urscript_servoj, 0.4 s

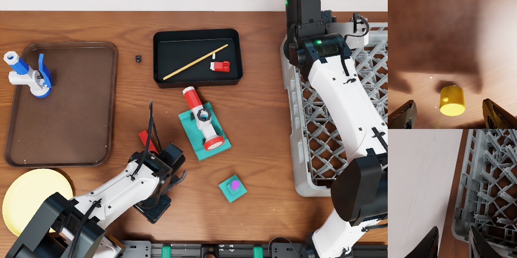R joints 13 109 98 -36 44 87, 504 -266 261, 62 -57 -53, -73 -19 -65, 24. L joints -37 86 36 -56 0 2, 118 168 23, -20 16 -97, -61 -79 -1, 53. Camera 29 38 898, 34 1 -94, 1 -100 0
servoj([0.2242, 1.8969, 1.7054, -0.6326, 0.7636, 1.5185]) # right
rq_move(188) # right
servoj([-0.6383, 1.5005, 0.6348, -0.9781, -0.0007, 0.0266]) # left
rq_move(106) # left

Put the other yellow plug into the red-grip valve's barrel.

rq_move(187) # right
servoj([-0.6382, 1.5012, 0.6310, -0.9738, -0.0019, 0.0283]) # left
rq_move(122) # left
